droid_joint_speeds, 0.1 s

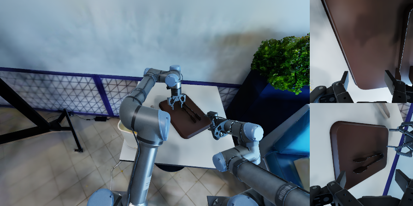R joints -69 -77 -147 -2 97 -98, 452 -240 942, 61 36 -70, 60 37 71, 87. L joints -106 -138 -52 -99 77 -35, 634 -73 854, -36 -13 -92, 35 -94 -1, 66. Camera -61 75 1702, 65 2 -76, 4 -100 1

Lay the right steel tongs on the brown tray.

[0.00, 0.00, 0.00, 0.00, 0.00, 0.00, 0.00, 0.32, 0.24, -0.44, 0.07, 0.21, 0.75, 0.25]
